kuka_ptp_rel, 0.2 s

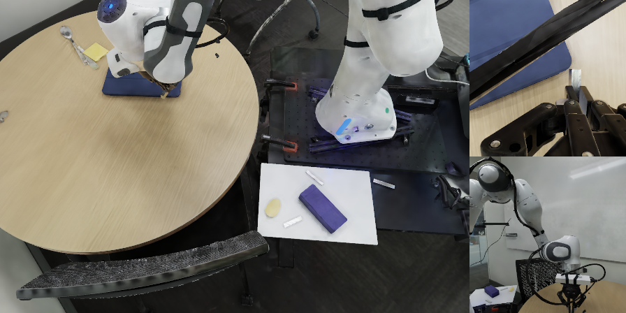R joints 15 26 -17 -129 -11 148 -61, 510 -64 87, -10 -23 -97, -93 37 0, 10. Camera 268 542 848, 3 -45 -89, -100 -7 0

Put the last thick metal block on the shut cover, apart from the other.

PTP_REL {A1 -2.62, A2 2.17, A3 -0.21, A4 3.42, A5 1.45, A6 -1.36, A7 -1.31}
GRIP(0.0)
